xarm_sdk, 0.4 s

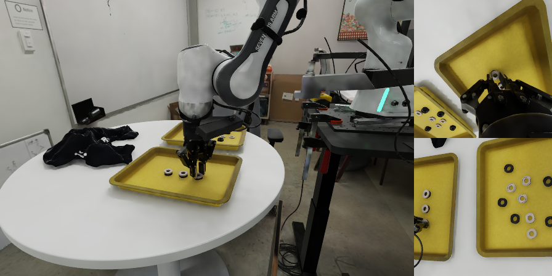R 558 331 21, 0 -1 -100, 56 83 -1, 23. Camera 403 872 342, 21 -91 -36, -97 -22 -1
arm.set_servo_cartesian([557.6, 331.2, 20.9, -179.6, 0.2, 146.3])
arm.set_gripper_position(234)

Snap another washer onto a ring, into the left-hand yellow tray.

arm.set_servo_cartesian([556.6, 334.2, 17.6, -179.7, 0.2, 146.2])
arm.set_gripper_position(387)
